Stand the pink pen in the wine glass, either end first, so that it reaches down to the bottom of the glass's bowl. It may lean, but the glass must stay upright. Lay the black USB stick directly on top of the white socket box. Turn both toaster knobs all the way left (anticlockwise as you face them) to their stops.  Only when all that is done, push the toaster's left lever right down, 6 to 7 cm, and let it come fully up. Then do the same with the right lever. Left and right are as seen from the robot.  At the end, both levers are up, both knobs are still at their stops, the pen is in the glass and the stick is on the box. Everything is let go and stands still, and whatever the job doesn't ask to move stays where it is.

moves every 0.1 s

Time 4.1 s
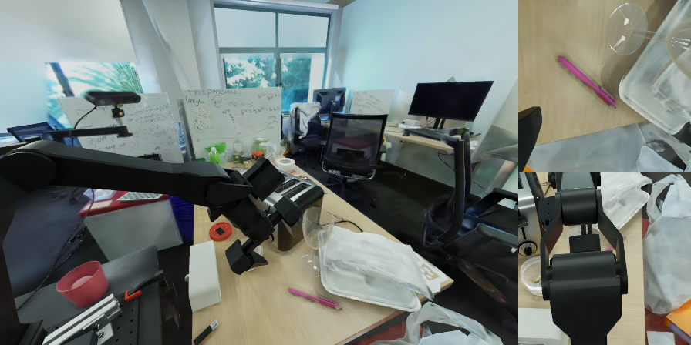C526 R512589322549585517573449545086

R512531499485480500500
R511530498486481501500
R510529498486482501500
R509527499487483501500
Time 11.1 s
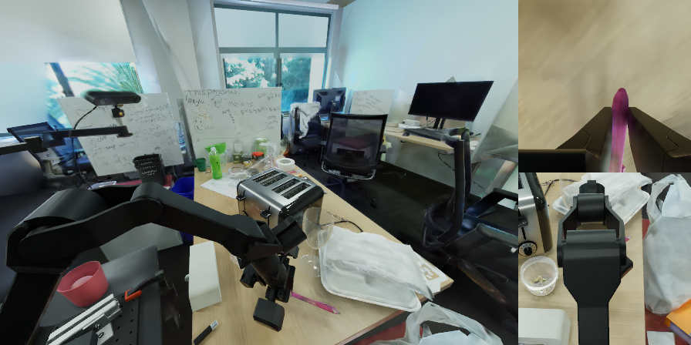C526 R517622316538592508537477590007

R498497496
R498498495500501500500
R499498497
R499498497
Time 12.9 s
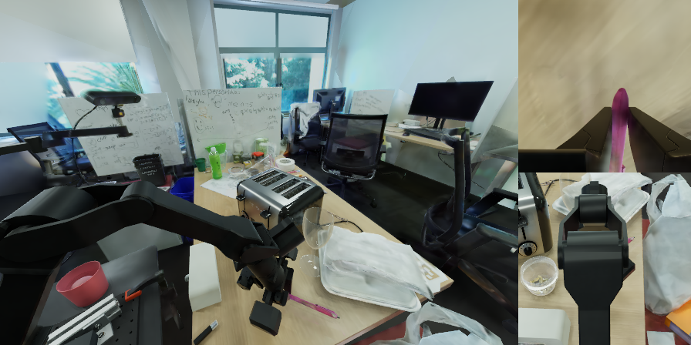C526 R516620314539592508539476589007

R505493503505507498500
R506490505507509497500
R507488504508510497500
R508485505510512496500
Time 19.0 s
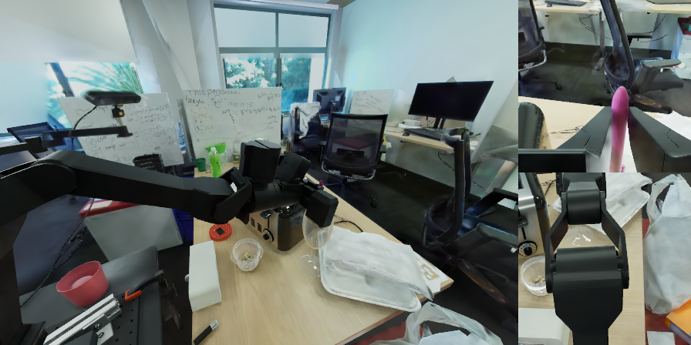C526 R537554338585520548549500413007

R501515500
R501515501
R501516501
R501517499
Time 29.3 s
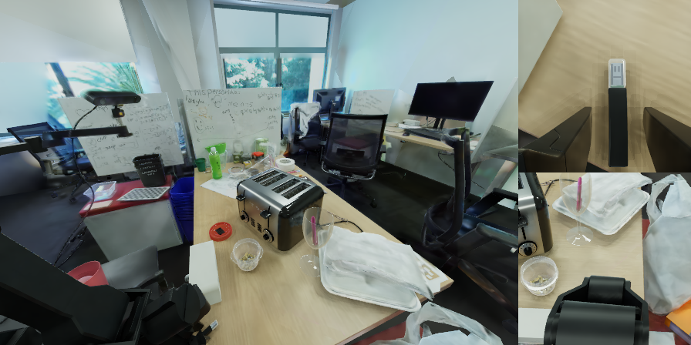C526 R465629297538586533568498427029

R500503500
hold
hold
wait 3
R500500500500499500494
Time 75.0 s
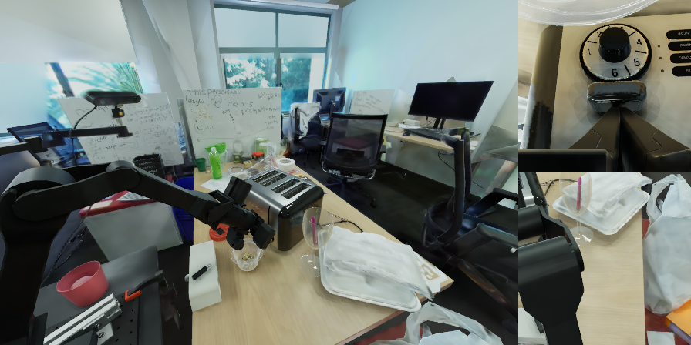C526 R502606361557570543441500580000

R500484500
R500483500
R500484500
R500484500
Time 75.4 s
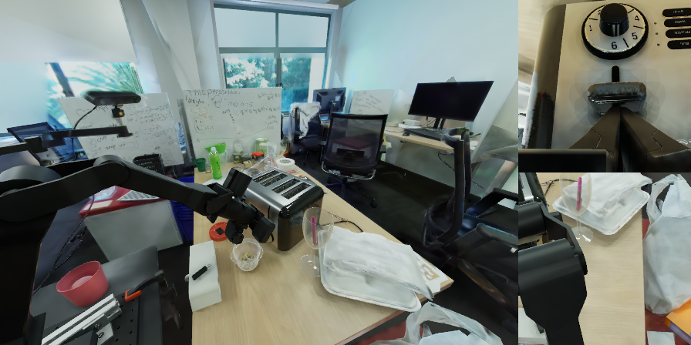C526 R502600361557570542441500580000

R500484500
R500485500
R500484500
R500484500
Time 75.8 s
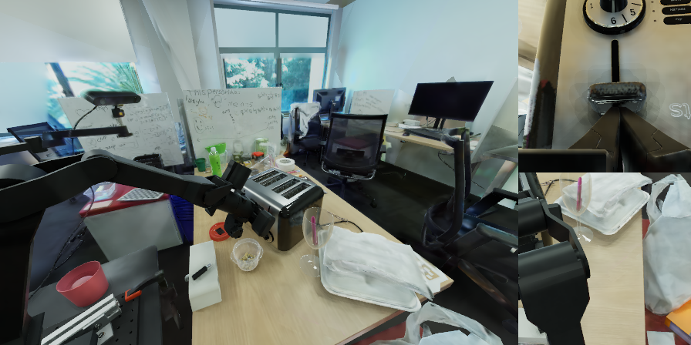C526 R502594361557570542441500580000

R500483500
R500484500
R500483500
R500484499
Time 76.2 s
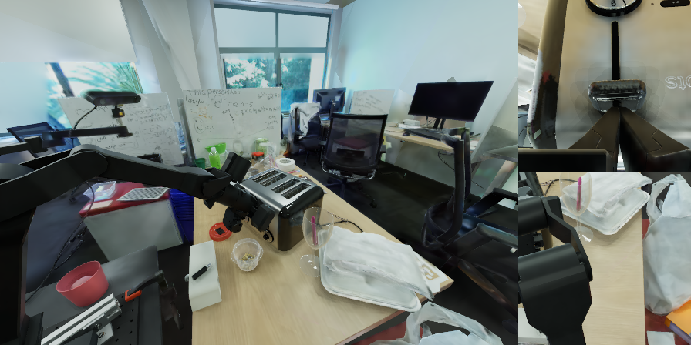C526 R502589361556571542441500580000

R500483500
R501481500501501499540
R500481501500501499540
R500482500500500499540
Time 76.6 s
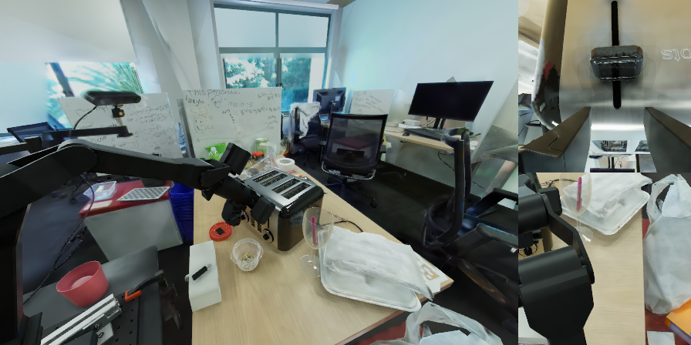C526 R502584361557571542441500581029

R500487501501500499540
R500492501501500499538
R501495500501500499528
R501495500501500499506
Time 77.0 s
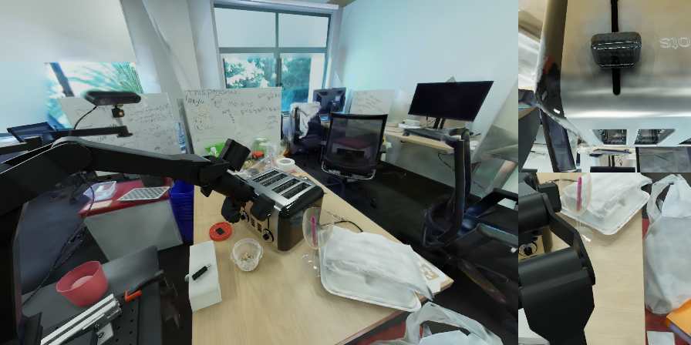C526 R502581361557571542441500581087

R500497500
R501497500
hold
hold
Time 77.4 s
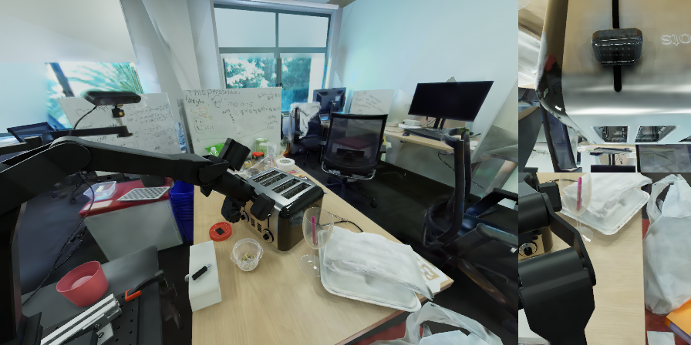C526 R502581361557571542441500581086

hold
hold
hold
hold
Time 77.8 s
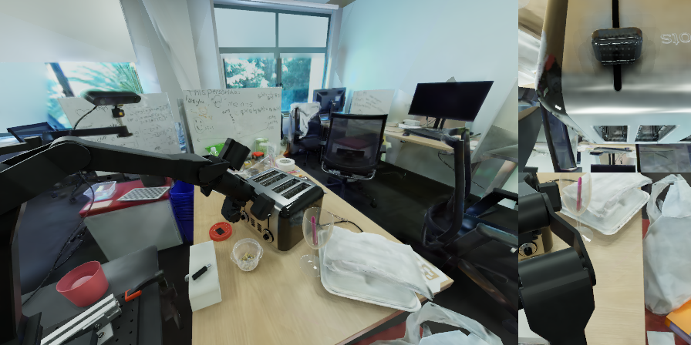C526 R502581361557570542441500581086

hold
hold
hold
hold
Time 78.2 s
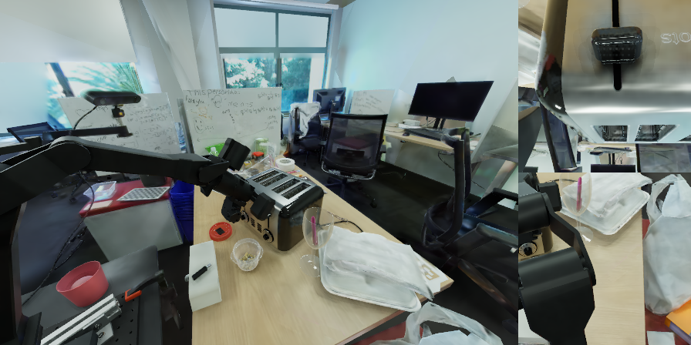C526 R502581361557570542441500581086

hold
hold
hold
hold
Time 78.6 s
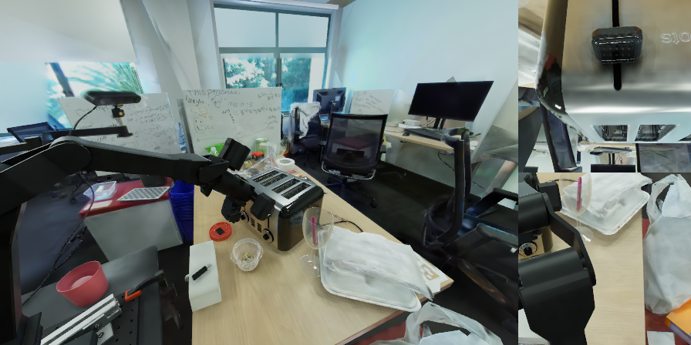C526 R502581361557570542441500581086

done
